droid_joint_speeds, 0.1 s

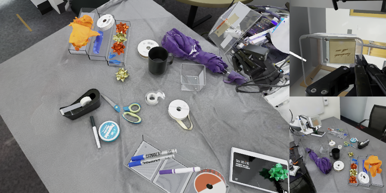R joints -86 -63 114 -137 -43 109 45, 430 -87 308, 7 -95 30, -2 -30 -95, 3. Camera 902 52 777, -31 -34 -89, -74 67 0

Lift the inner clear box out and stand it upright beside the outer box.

[0.06, -0.08, -0.03, -0.04, 0.04, 0.10, -0.03, 1.00]
